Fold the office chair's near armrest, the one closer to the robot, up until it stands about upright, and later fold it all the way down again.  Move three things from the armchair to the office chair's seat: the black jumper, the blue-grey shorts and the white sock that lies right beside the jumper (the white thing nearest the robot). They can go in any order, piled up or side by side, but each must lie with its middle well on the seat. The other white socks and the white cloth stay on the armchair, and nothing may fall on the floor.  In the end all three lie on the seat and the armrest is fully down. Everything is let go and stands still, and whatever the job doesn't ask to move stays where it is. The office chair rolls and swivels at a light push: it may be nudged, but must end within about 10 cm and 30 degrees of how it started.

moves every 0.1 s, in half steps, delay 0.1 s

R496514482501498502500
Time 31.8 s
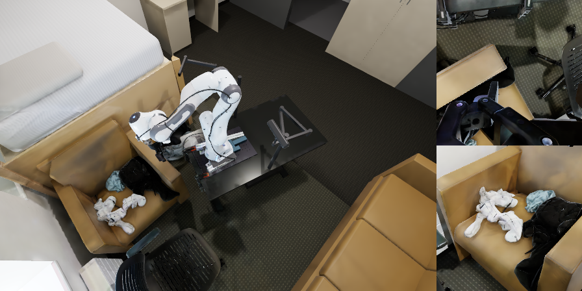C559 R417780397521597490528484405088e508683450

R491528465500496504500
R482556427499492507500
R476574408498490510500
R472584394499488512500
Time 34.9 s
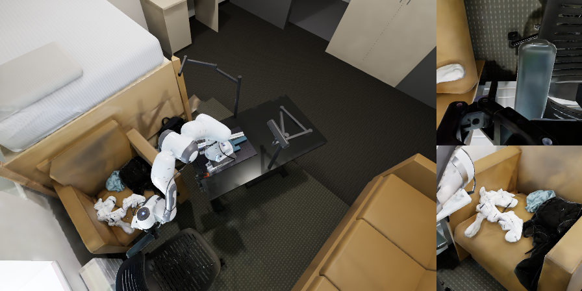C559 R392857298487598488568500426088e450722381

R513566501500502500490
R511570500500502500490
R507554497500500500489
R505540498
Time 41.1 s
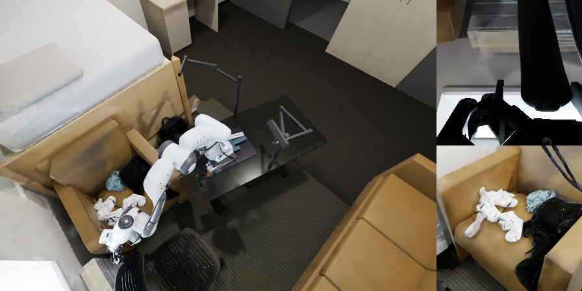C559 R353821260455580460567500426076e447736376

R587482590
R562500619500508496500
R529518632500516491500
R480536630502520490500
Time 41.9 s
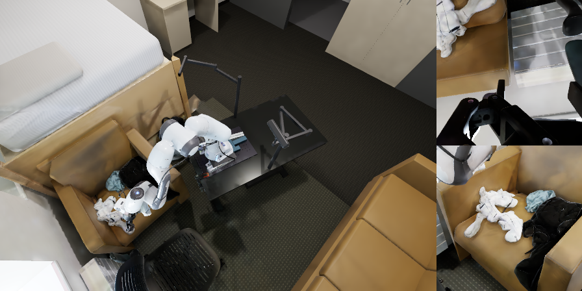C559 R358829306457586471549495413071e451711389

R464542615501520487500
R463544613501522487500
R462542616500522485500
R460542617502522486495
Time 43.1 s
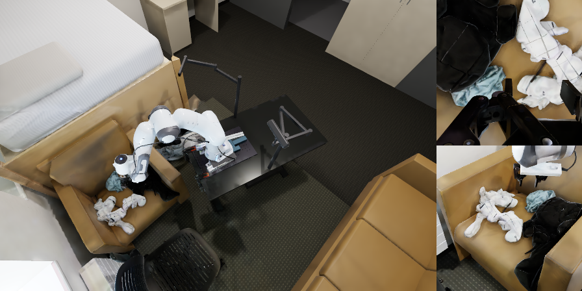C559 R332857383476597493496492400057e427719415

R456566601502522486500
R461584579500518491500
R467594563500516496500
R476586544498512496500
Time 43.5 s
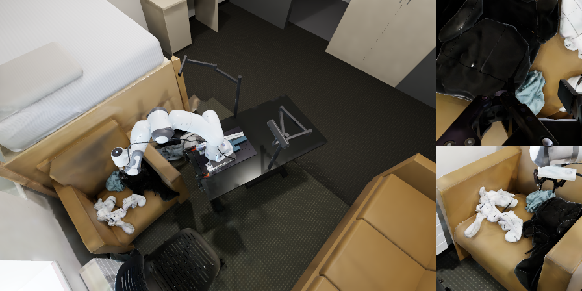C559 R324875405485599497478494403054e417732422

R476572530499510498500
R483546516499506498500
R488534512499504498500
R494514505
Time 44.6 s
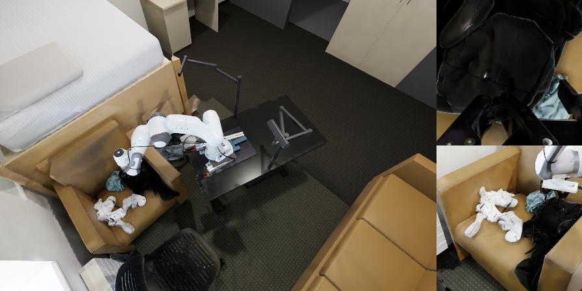C559 R320888411486599497473494404054e413747423

R515552484
R511558482
R509544485502502499500
R504530489
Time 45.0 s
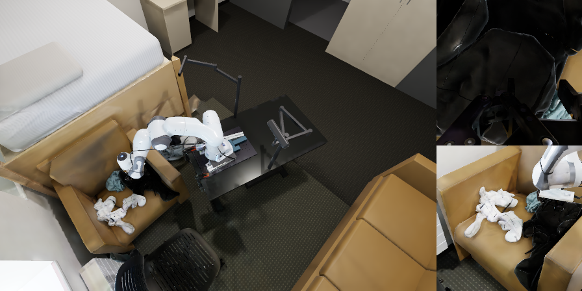C559 R324899407487599498473494404054e412752422

R500510496
R500504500
hold
hold
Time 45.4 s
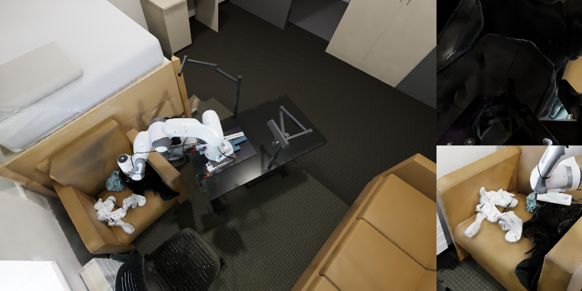C559 R324900407487599498473495404054e412755421

R500506500
R498510501499500503500
R498514501
R498514501
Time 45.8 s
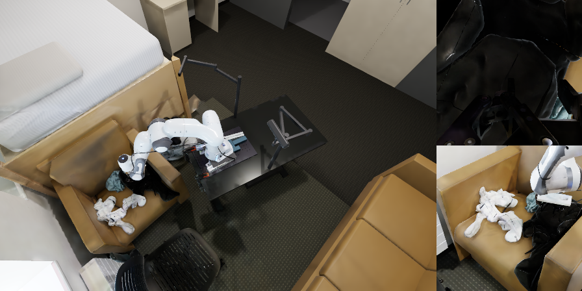C559 R324902407487599498472494404054e412756421

R499514498
R497512497
R497514499
R498514501
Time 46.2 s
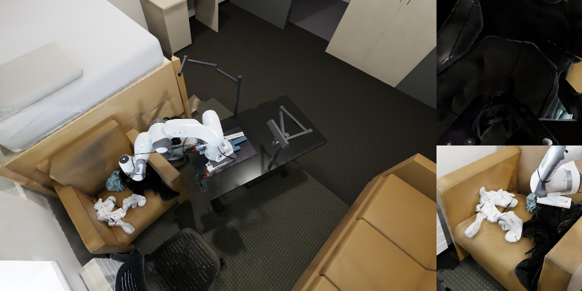C559 R323904407486599498473494404054e412758421

R499514503
R500500500
R500500500
hold
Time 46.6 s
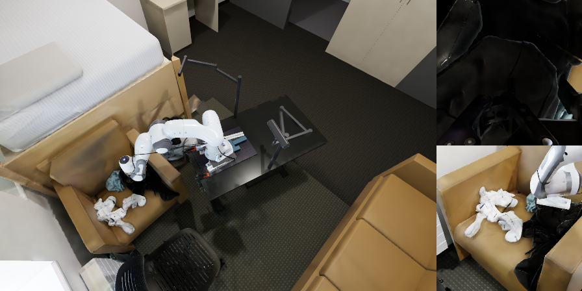C559 R323905407486599498473494404054e412759421

hold
R503500501500500500460
R503498501500500500460
R503498501500500500460
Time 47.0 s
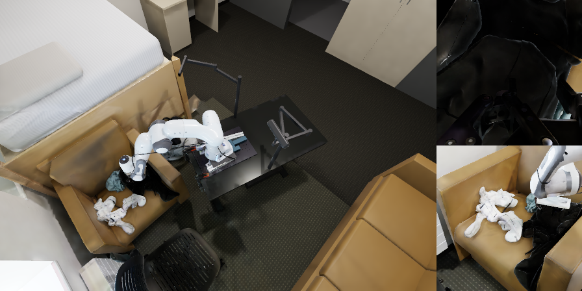C559 R323905406486599498473494404041e412759421

R503500503500500500460
R503502503500500500469
R503504503500500500478
R505492502500500500487
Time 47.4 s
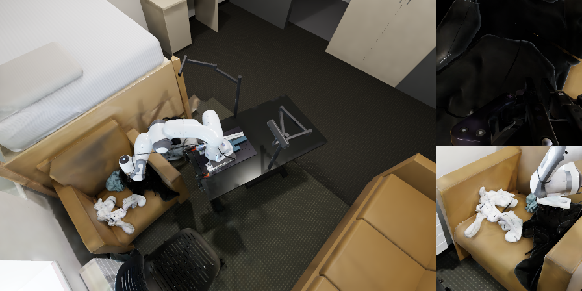C559 R323904407486599498472494404012e412758421

R507482497500500500491
R518456496500500500491
R527438497500500500491
R537422499
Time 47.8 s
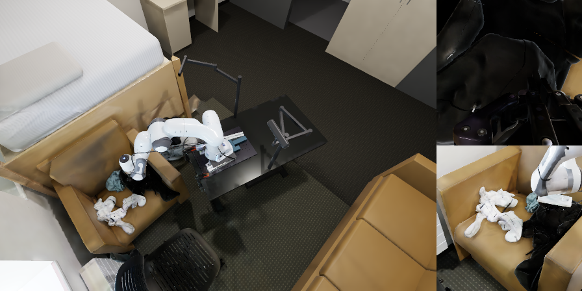C559 R326898407486599498473494404009e413750421

R536414497
R532412499
R532414499
R524430500
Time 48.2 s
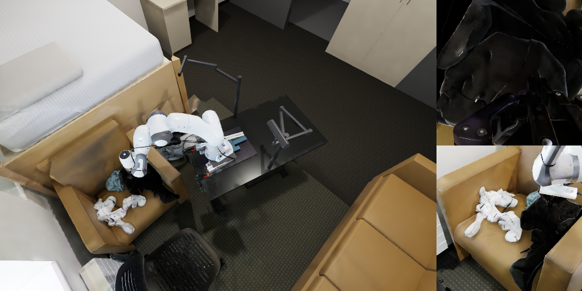C559 R333884407486599498473494404009e416735421

R520444500
R506472499
R498488501
R493496499
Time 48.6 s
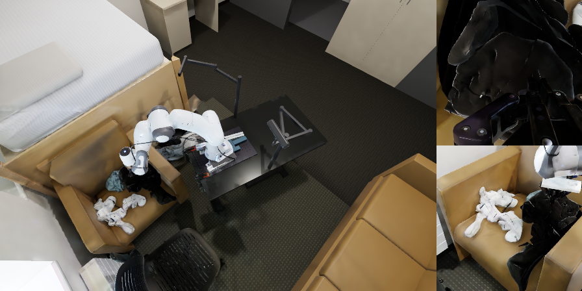C559 R337875407486599498473494404009e420726421

R493494499
R493492499
R496494500
R498496501
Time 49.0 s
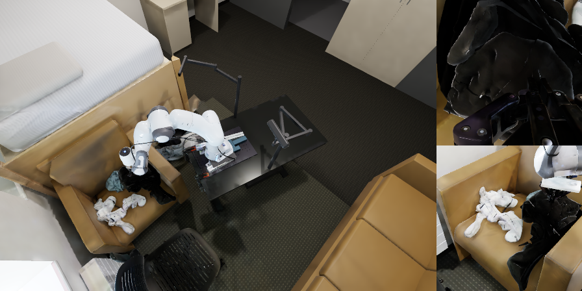C559 R336875407486599498473494404009e420726420

hold
hold
hold
hold
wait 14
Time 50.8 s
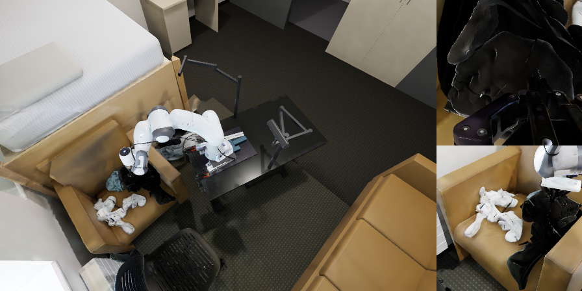C559 R336875407486599498473494404009e420726420

hold
hold
hold
hold
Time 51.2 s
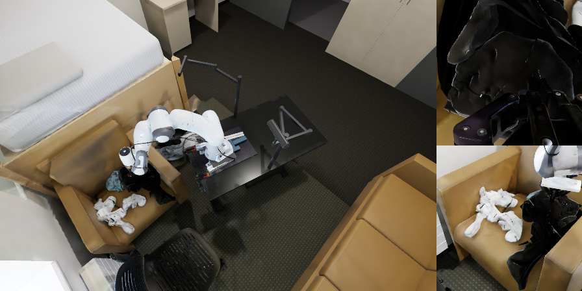C559 R336875407486599498473494404009e420726420

hold
hold
hold
hold
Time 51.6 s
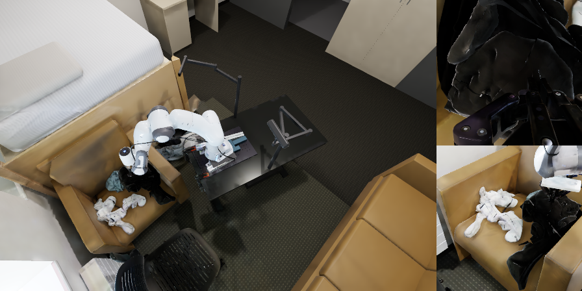C559 R336875407486599498473494404009e420726420

hold
R508478494500498500491
R517454488500494500491
R532408479501488497491
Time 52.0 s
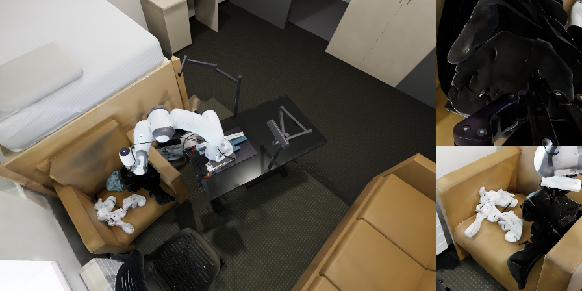C559 R337872406486599498474494404009e422723420

R541382475501486497491
R548368470502486499491
R548372470500484500491
R550378471502484499491
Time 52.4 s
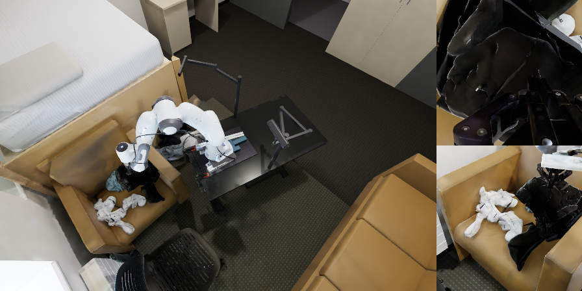C559 R344848400486599497484494402009e435705421

R547374472502484499491
R558382458502482499491
R570394446500482500491
R589428429500476500491
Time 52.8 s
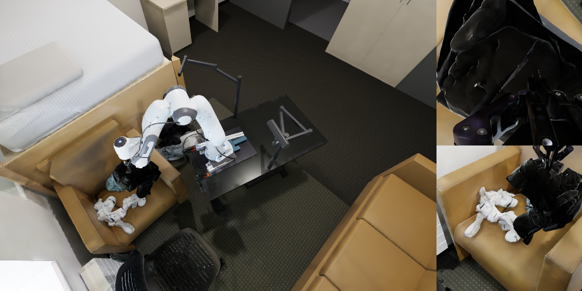C559 R358820390487599495498495400009e456690425

R598450421500472500491
R603478412498472501491
R600490411498474501491
R600494411499474503491
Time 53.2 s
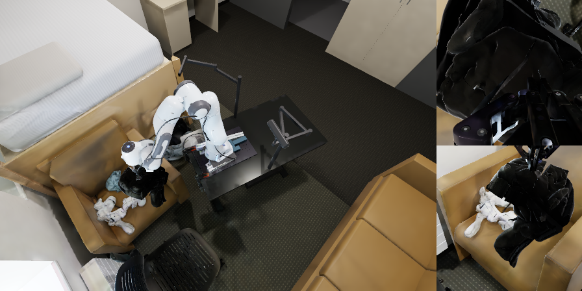C559 R379813372489599493519495402009e470684427

R603492407499474503491
R601490408497474503491
R600492411498474501491
R599494409498474501491
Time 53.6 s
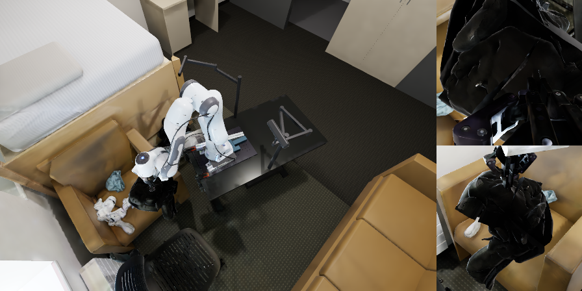C559 R399812355489599490536495407009e478682427

R601492408498474501491
R603492407498474501491
R600494406498474501491
R596504402498474501491
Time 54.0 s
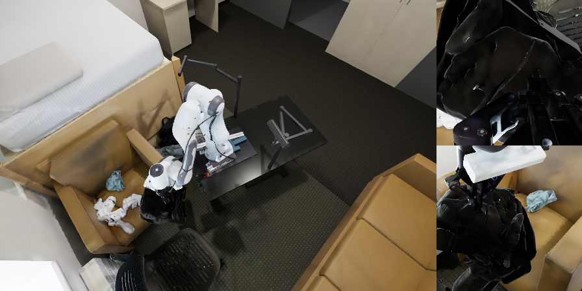C559 R424811334491599487556494417009e482682423

R595516400498472501491
R587532397496474500491
R585540396494478501491
R577554397494482501491
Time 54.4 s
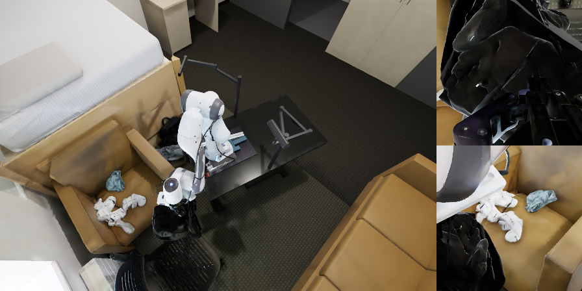C559 R442815317493598484569493428009e480685416

R572562397495482502491
R561574398495482502491
R554580397494482501491
R534586401494484501491
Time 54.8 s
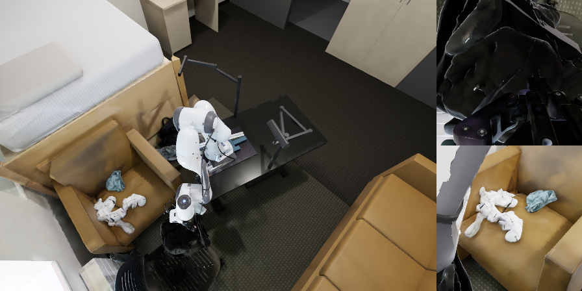C559 R459832294496598479580491440009e472696397

R518586404493486503491
R492584414491490504491
R480584421489494505491
R461586432491496504491
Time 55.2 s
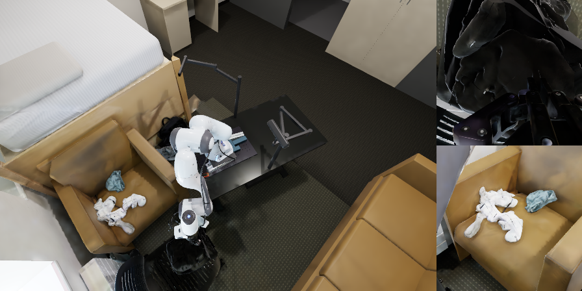C559 R460847279496597475584490447009e468710381

R454586431491496504491
R450572433491496504491
R449564435490496507491
R457554443491498504491
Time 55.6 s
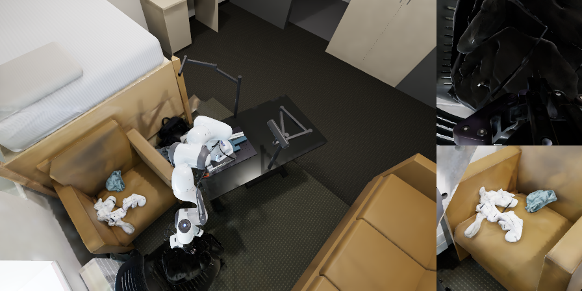C559 R451864267493595469586490450009e464728370

R459546444491500504491
R456536445491500504491
R451534445489500505491
R451532445488500503491
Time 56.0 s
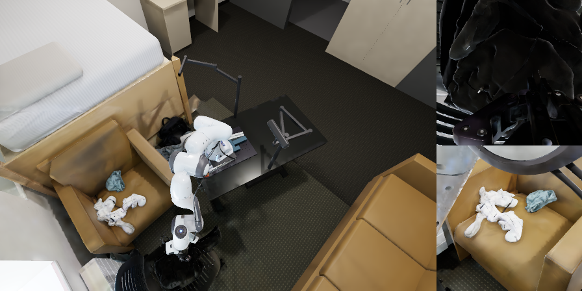C559 R441874256490592463586490451009e461744366

R451532445488500503491
R461522456492500501491
R471518465495500502491
R489508481
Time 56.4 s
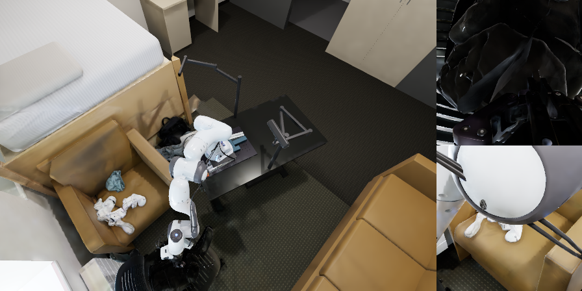C559 R433879248488590458586489451009e459755364

R496504491
R498504501
hold
hold
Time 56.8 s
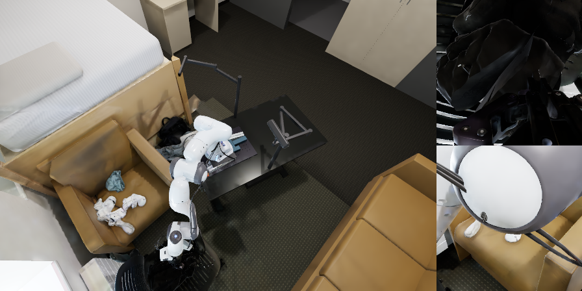C559 R432879246487589457587489451009e459758364

hold
hold
hold
hold
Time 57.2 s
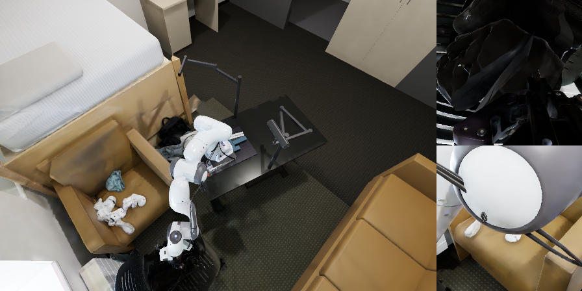C559 R432879246487589457587489451009e459758364

R508508490497498499491
R518514477493498499491
R525520467491500500491
R526520464491500500491
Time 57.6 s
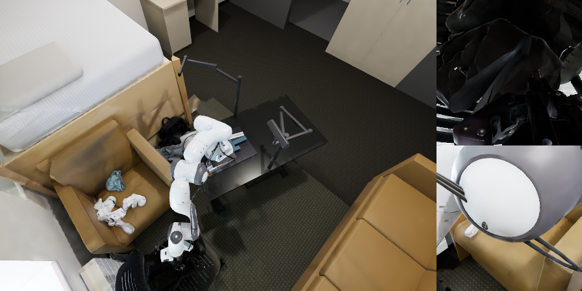C559 R434881243488588454587487452009e460761364

R526518466494500501491
R523516468494500501491
R520518471494500501491
R516516473
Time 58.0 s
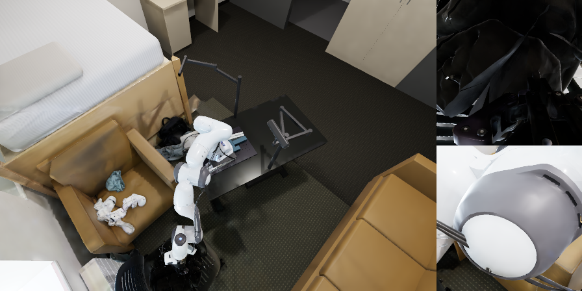C559 R440885236488585449587484454009e464772363

R514516474496500500491
R514516474496500500491
R514516474
R513516476496500502491
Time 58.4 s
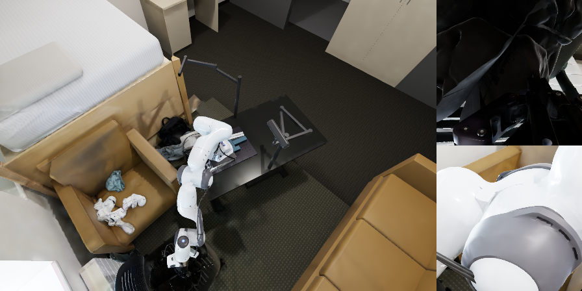C559 R443888231489584446587483454009e467781364

R507510486
R500502496
R496498500
R497496499
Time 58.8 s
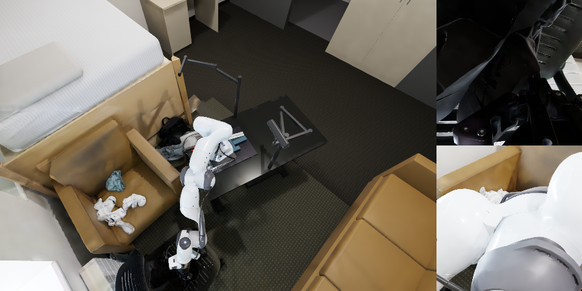C559 R444890230488583446587482454009e469787365

hold
hold
hold
R500498500500500500540
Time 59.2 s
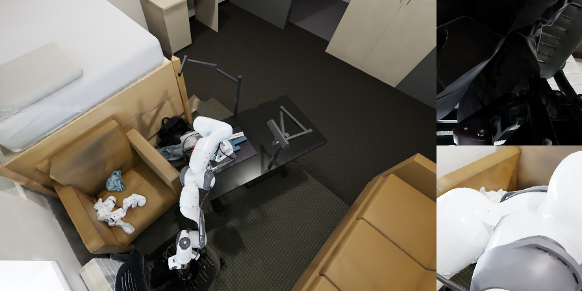C559 R444890230488583446587483454009e469787365

R500500500500500500540
R500500500500500500538
R501502502500500500529
R501502502500500500520
